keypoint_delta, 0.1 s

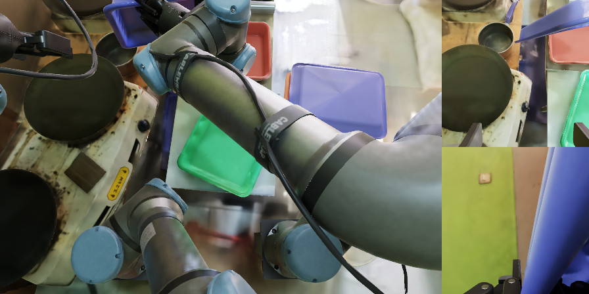R -218 457 518, -81 -3 59, -7 100 -4, 16. L -341 416 327, 2 90 44, 100 -2 -1, 88. Camera 945, -2 95 31, 100 2 0

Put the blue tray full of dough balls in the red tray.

R505497509503536505504504500
